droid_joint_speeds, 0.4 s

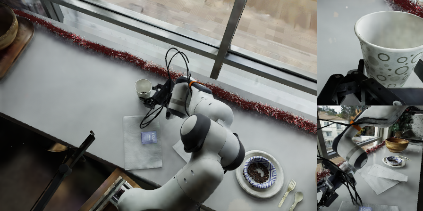R joints -12 53 40 -112 72 142 31, 482 438 51, -12 92 -37, 99 13 -1, 77. Camera -19 -36 1270, 36 27 -89, 63 -78 1

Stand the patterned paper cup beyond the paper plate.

[-0.05, -0.08, 0.06, -0.09, 0.02, 0.02, 0.00, 0.11]
